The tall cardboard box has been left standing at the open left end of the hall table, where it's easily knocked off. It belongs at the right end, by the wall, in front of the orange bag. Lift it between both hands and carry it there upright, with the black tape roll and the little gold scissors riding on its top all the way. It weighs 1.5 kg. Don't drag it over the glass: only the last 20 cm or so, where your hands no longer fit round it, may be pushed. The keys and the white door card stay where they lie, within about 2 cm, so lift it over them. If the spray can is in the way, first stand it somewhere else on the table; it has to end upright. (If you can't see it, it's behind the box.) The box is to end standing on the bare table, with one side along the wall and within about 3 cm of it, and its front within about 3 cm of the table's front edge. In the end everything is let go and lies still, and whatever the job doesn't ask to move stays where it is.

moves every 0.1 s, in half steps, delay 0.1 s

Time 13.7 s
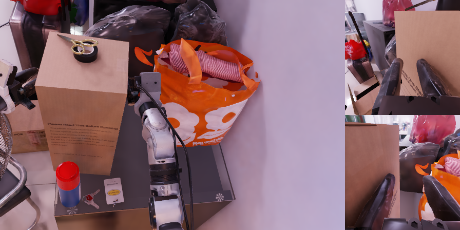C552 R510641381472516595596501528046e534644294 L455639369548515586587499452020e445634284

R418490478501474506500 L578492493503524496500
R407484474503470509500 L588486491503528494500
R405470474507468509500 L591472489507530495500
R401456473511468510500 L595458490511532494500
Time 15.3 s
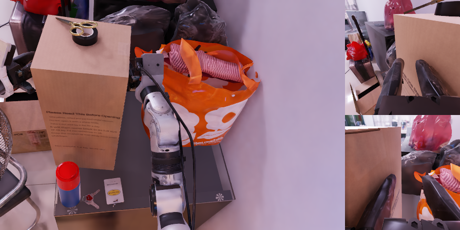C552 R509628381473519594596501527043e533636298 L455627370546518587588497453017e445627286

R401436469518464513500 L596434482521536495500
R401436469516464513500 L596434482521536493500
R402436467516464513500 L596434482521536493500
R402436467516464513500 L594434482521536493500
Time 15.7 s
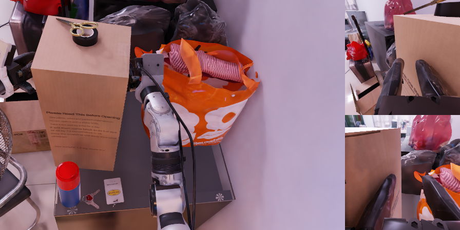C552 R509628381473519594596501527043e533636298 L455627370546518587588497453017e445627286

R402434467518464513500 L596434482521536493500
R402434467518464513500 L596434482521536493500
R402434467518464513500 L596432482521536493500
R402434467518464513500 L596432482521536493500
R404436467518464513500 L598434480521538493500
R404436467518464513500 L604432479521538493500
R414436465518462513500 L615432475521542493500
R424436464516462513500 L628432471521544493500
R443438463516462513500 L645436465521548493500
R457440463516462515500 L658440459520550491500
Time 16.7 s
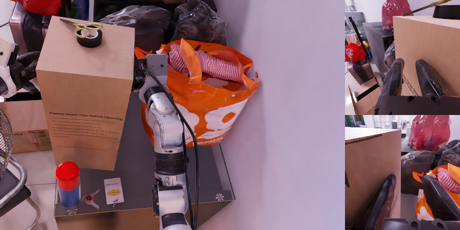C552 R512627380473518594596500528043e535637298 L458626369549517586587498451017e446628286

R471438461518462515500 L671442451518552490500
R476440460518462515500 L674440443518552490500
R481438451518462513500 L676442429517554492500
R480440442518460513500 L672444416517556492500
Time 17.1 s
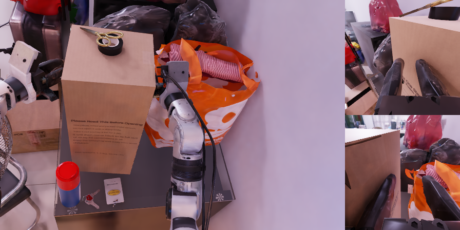C552 R525628378473518595596500527043e543639296 L471626366556517581582497443017e449633286

R474444427516460513500 L662444401517556492500
R469448421516458513500 L656444390518556490500
R470448417517458511500 L651446383518556490500
R476444418519460511500 L653446379518556490500
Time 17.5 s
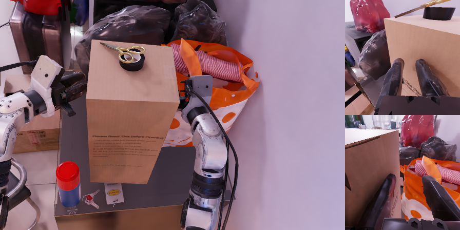C552 R537628370473519594596500528043e552642291 L484626357565518574576497435017e451639285

R482444431519460511500 L656450388516556490500
R486450443517460511500 L655450398516554490500
R493452465517460511500 L660452415516552490500
R499452480516460513500 L664454427514548490500
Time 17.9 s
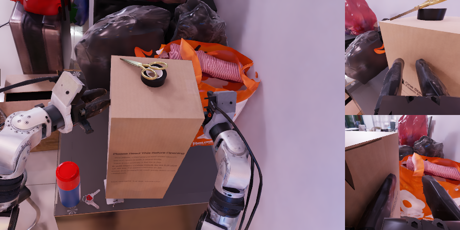C552 R550627362473518594596500528043e560643285 L497625348571517568569498428017e455642284

R503452492518460513500 L667454438514544490500
R505452497519460511500 L664454444514538490500
R498456500519462509500 L656456446514534490500
R492460501517462509500 L643454447514532490500
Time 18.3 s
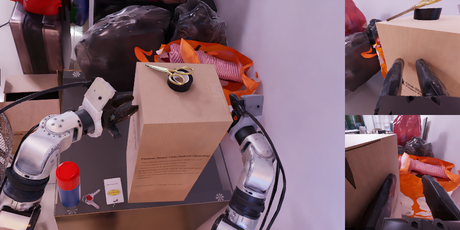C552 R565626363472517594596501528042e566638282 L512625347574517565566497425017e463642286

R480462501517462509500 L631454447514532490500
R478464501517464507500 L628454442516534488500
R468474499517466507500 L618460441516534488500
R462482500515468506500 L610464440516532488500
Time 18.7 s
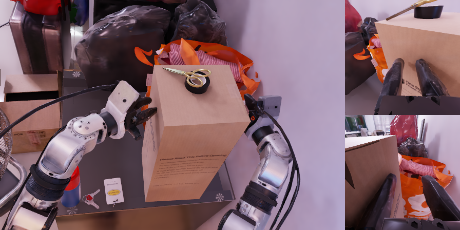C552 R574626364470516594595502530042e568633283 L522627348573519565567497426017e470641286

R452486499515468506500 L600466438516532486500
R448490498515468506500 L594466437516534484500
R440490497515468506500 L588468436516534484500
R436490497515470506500 L584468436516534484500
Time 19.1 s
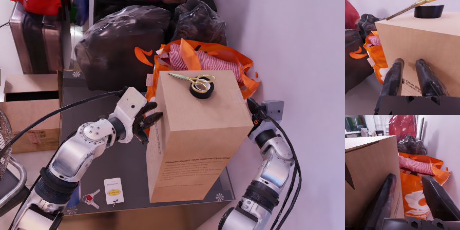C552 R577630365470515594595502531042e568632284 L525631349573519566568498426017e472642285

R436492497513470506500 L582466435516534484500
R436492497513470506500 L582464437516534486500
R436492498511470506500 L582464437514534488500
R438502497507472507500 L580474439510534489500
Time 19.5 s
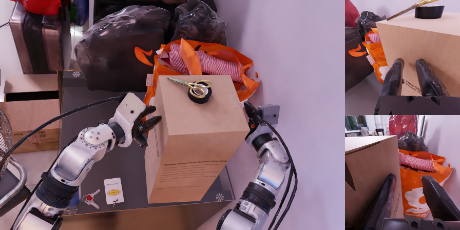C552 R577634365469515594595501531042e568634283 L525635349572518567568498427017e472645283

R444504498503474507500 L573482444505530491500
R452508497501478506500 L566490453503526494500
R468508497499482504500 L554494464501520496500
R482508499498488502500 L542500474500516498500
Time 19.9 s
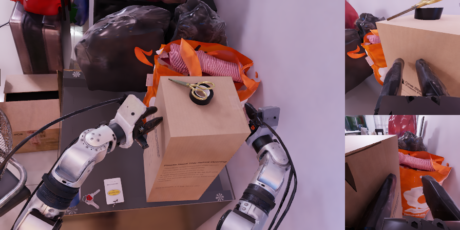C552 R578635365470515594595500530042e568634283 L526635349573516566567499426017e472645283

R503508490498496502500 L528500478500512500500
R523508483498504502500 L513502480500510500500
R545504458500512502500 L497502477500510500500
R561502440499518504500 L481500481500506500500
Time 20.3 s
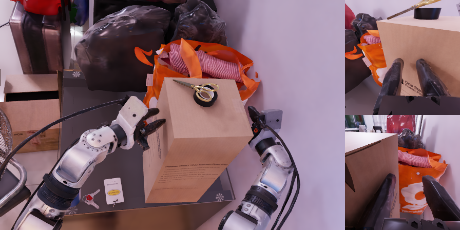C552 R583638362473517595596500528045e569635280 L527635347576516563564500423019e471646283

R560492434502516502500 L476500484
R557476440508516503500 L482500485
R534476463508510503500 L496500487
R515480482506504503500 L503500490
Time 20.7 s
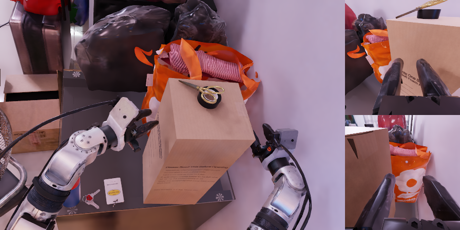C552 R591638352480518596598501520046e573638273 L522635346576516563564501423019e469647282

R505486495 L507502493
R505494497 L507502491
R505494497 L507502491
R505496497 L507502493
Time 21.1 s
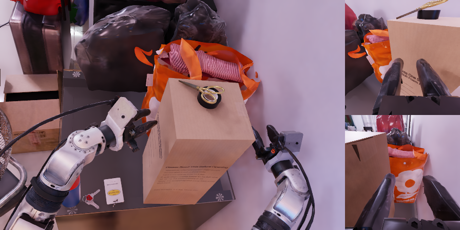C552 R592637351481516597598501519046e573638272 L522635346576516563564501423019e468647282

R505498497 L507504495
L505502497
L504502499
L504500499
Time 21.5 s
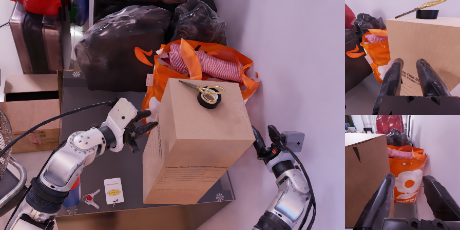C552 R593636351481516597598501519046e574638271 L523635345576516562563500423019e468648282

hold
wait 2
R502512488498500498500 L474500496500498498507
R504522476496500497500 L448500494503496496507
R505542450493496493500 L409494486505494495520
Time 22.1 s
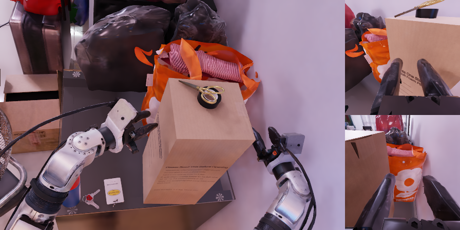C552 R594639349482518597598500518046e574640268 L520636344576516563564499423025e465649280

R504558432489494492500 L383492485507492493517
R500564417488490488500 L367488480509490491525
R495558414488488484500 L364486478510492489517
R482556418486484484500 L362484479509490491525
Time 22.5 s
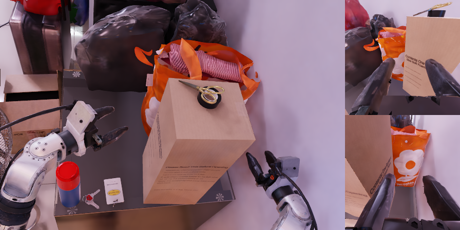C552 R595651336480528594598498522046e575644259 L500637342573512567568498426052e456654276

R470550427487482482500 L365482482511490492517
R449554436485480482500 L387486485509492491516
R432558439485478480500 L407488488507494493508
R409560448485472480509 L444492494505496495505
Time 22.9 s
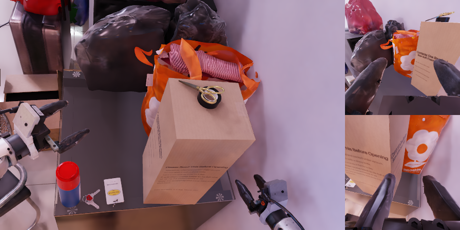C552 R588661323472539588594491533046e573647247 L479636339570506571571499430076e446656269

R391564456483468477509 L470496498
R376568461485468476512 L490498501
R368570464486466474508 L492502501
R361568467488466474511 L492502501
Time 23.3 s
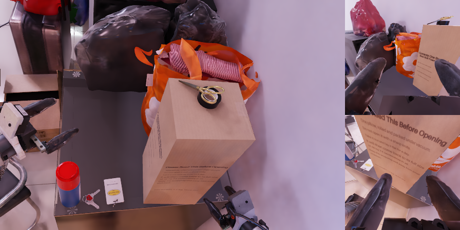C552 R569672315462551578584484552058e569650238 L474635339570503572572499430078e444656268

R359568467488466472508 L494502499
R361564467490468470512 L494502499
R369562468493470469508 L496502499
R377556474495474467509
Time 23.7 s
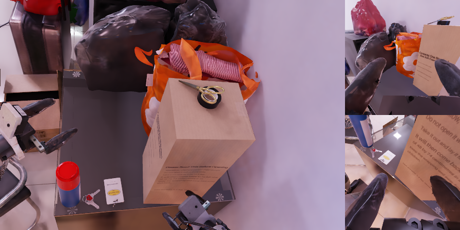C552 R545682310457562566568474569072e566652235 L474635339569503572572498431078e443656267

R384552479497474465505
R400544493502478460500
R409544499500480458500
R430540520501486454500
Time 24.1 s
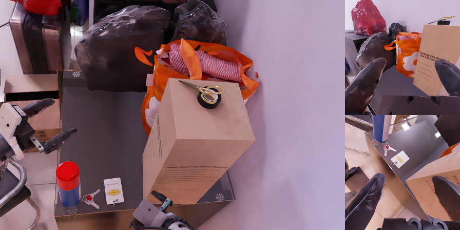C552 R523690310462571559546459579078e563657247 L474635339569503572572498431078e443656267

R447538532501488452500
R471534558502494446500
R487528577505496442500
R509512600509502437500
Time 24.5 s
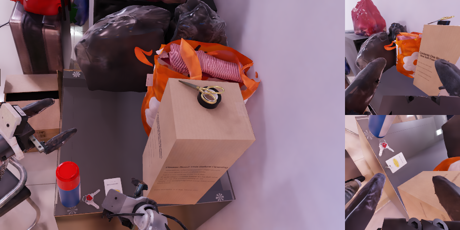C552 R515692320476577560528447580078e557659267 L474635339569503572572498431078e443656267

R528506611512506431500
R541490615517510430500
R549484608515512429500
R542480583513512443500
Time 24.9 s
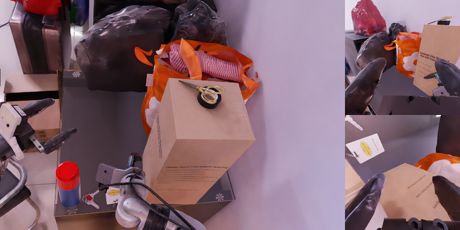C552 R519691340508575565506434575078e547652286 L474635339569503572572498431078e443656267

R532484559508510457500
R516490531506504477500e471498508
R500490516505500491500e484504500
R494486511507498497500
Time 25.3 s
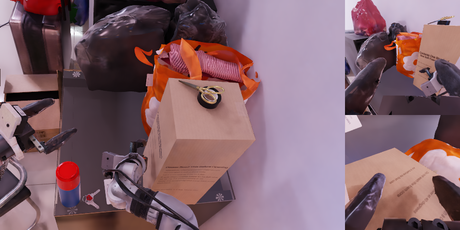C552 R525691348528570565494433574078e539648291 L474635339569503572572498431078e443656267

R490484511508498499500
R489486508506498499500
R488484510506496499500
R491488507
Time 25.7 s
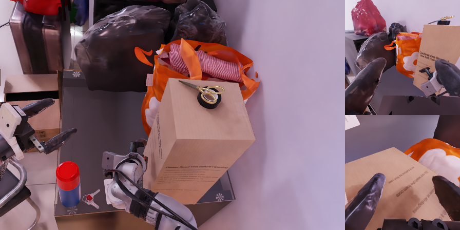C552 R525690349529569566494432573078e539649291 L474635339569503572572498431078e443656267

R495492505
R496496501
hold
hold
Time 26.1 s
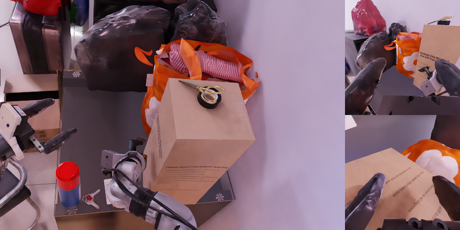C552 R524689350528568568493431572078e539648291 L474635339569503572572498431078e443656267

hold
R508500501
R518500501
R532500503502502500500
R538502502500504500500
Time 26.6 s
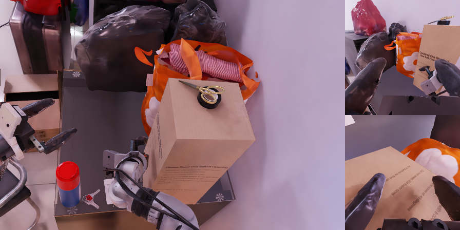C552 R526689350528568568492431572078e540648291 L474635339569503572572498431078e443656267

R542500502
R542500504500504498500
R542502502
R560502505500506498500
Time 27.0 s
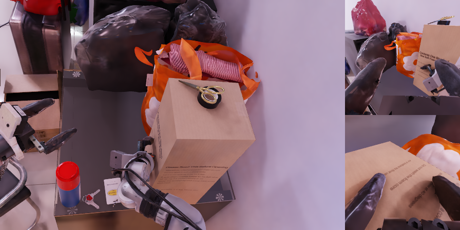C552 R530689350527568568491431572078e545648290 L474635339569503572572498431078e443656267

R568500504
R568500504
R566500506500504500500
R564500505
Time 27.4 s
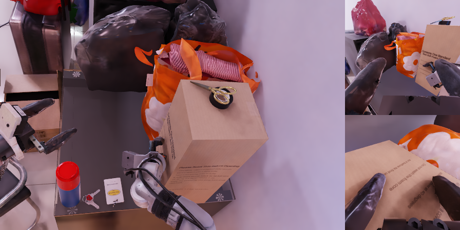C552 R539689351528567569491431572078e550647288 L474635339569503572572498431078e443656267

R564500505
R570498504
R566500504500504500500
R572498505
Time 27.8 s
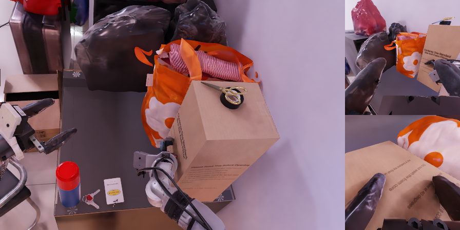C552 R546689352527567569489431571078e556646286 L474635339569503572572498431078e443656267

R572498505
R570498506
R568498504500506500500
R570496504500506500500
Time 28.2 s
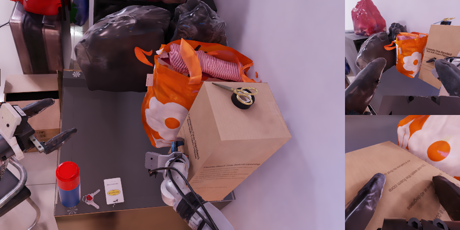C552 R555689354525567569488431571078e560644284 L474635339569503572572498431078e443656267

R566496504502508498500
R558498503502508500500
R553496500500508498500
R549496499500508498500
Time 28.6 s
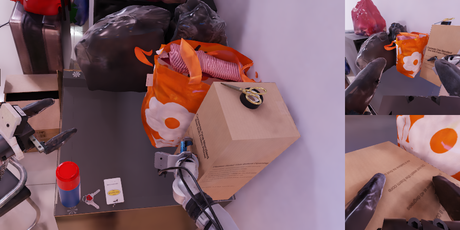C552 R560689355524567570488431571078e563643283 L474635339569503572572498431078e443656267

R543496498500510498500
R537496497500510500500
R533496495500510500500
R531496495500510498500
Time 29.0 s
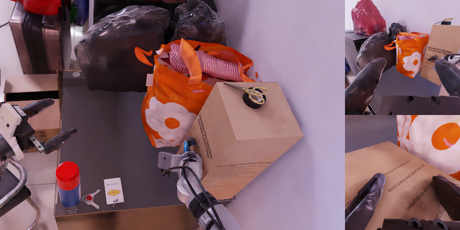C552 R562689355524568570487431571078e563642282 L474635339569503572572498431078e443656267

R531496495502510498500
R531496495500510498500
R527496496500510498500
R519498497500508498500
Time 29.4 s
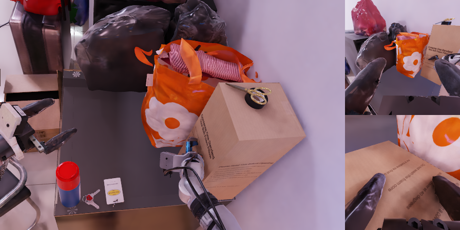C552 R564689355525567570489431571078e564642282 L474635339569503572572498431078e443656267

R510500499
hold
hold
hold
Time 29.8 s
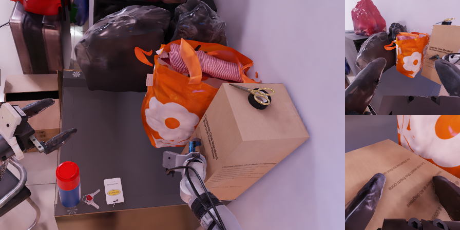C552 R566688355528567569490431571078e564642282 L474635339569503572572498431078e443656267

R496502499
R496502499
R496502499
R496502499
R496500499
hold
R481500495
R465498493500498502500
R436488484504500511500
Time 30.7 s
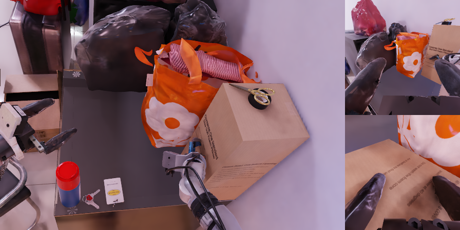C552 R566688354529567568492431572078e564643282 L474635339569503572572498431078e443656267

R408484480509498520500
R391472474517502533500
R391460474524506540500
R408456478524508540500
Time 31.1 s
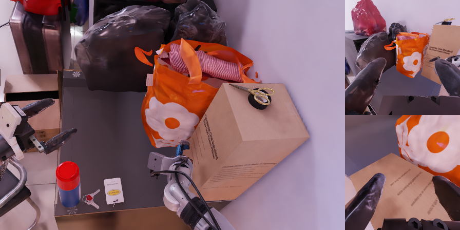C552 R550686348522567571506426567078e562646281 L474635339569503572572498431078e443656267

R425458485523506534500
R452472495515502520500
R471482502511498510500
R485488506506496503500
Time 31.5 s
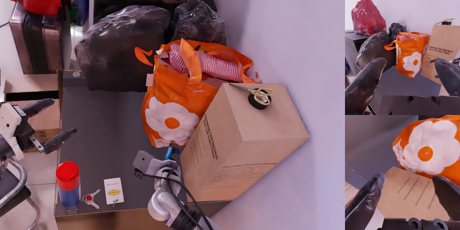C552 R543682346517564575520423561078e560649280 L474635339569503572572498431078e443656267

R483490506506494501500
R483492504504494501500
R483490504504494501500
R485494504504494501500
